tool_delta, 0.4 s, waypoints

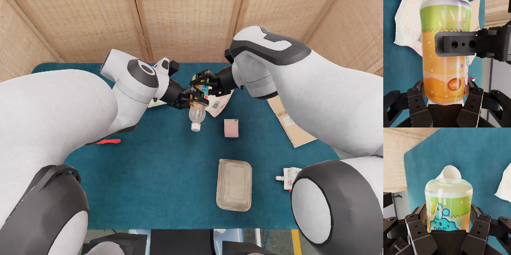R 31 697 414, -77 64 6, 63 77 -5, 64. L 29 698 351, 76 64 -7, 64 -77 -7, 56. Camera 864, 1 93 36, 100 -1 0

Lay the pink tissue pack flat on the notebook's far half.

R500501478499500500521 L501499500499500498461
